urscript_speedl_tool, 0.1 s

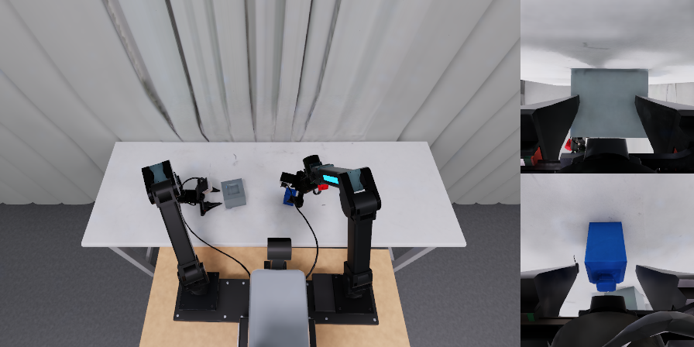R 126 1063 561, -47 87 13, -28 -1 -96, 72. L -185 1094 561, 89 41 18, -20 1 98, 60. Camera 1132, 0 85 53, 100 0 0

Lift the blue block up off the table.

speedl(in_tool([0.014, -0.001, 0.022, 0.00, 0.00, 0.00]), a=5) # right
rq_move(37) # right
speedl(in_tool([0.002, -0.003, 0.007, 0.00, 0.00, 0.00]), a=5) # left
rq_move(73) # left
